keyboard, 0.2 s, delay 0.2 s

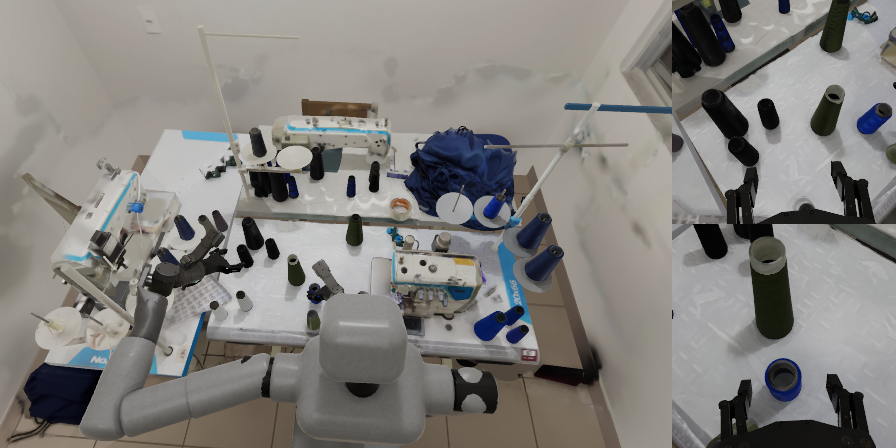R -59 1232 499, -44 70 57, 79 0 62, 70. L -328 1075 532, 47 66 58, 78 0 -62, 70. Camera 1380, 0 85 52, 100 0 0

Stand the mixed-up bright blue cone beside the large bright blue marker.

R> a6 f18 w5
